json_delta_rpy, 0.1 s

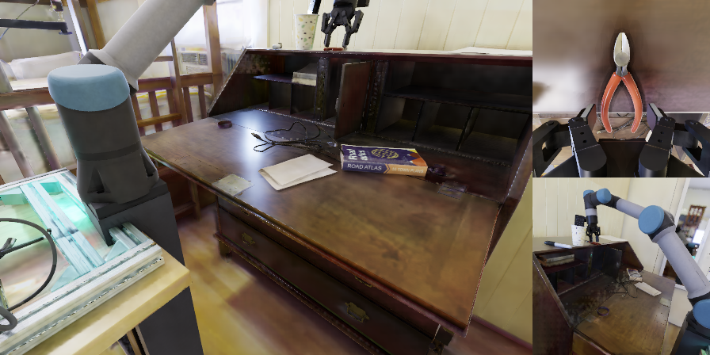R 745 -28 273, -27 -1 -96, 4 -100 0, 58. Camera -122 -557 285, 62 62 -47, 70 -71 0

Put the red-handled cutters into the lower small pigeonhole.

{"arm": {"position": {"x": -1.9, "y": -0.3, "z": -0.2}, "rotation": {"roll": 0.2, "pitch": -4.2, "yaw": 0.0}, "grip": 0.74}}
